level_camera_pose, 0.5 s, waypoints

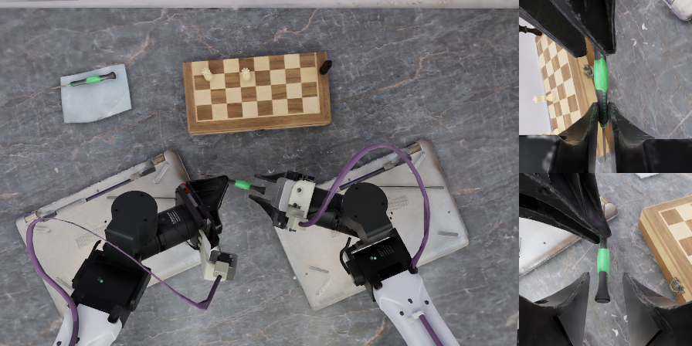R -2 622 -46, -94 24 25, 26 0 97, 34. L -62 630 -44, 81 50 31, -18 71 -68, 9. Camera 739, 0 100 -3, 100 0 0
R500655238406524525526500597034 L485658239581550531482571432009

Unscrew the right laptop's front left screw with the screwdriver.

R497657239406524526527500596034 L485658239581551530481570432000
